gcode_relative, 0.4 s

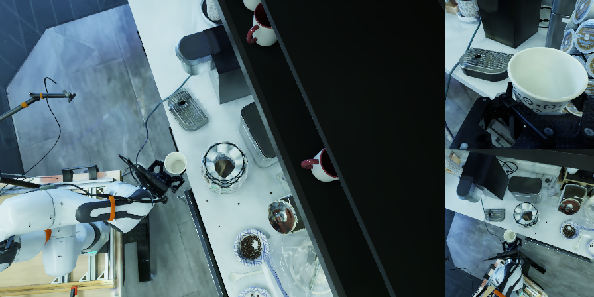R 415 252 167, 59 68 -42, 75 -66 -2, 81. Camera 582 3 1479, 2 22 -97, 100 -9 0

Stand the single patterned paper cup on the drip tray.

G91 G1 X3.8 Y95.9 Z-13.0 A-0.2 B0.0 C9.3 S80.8
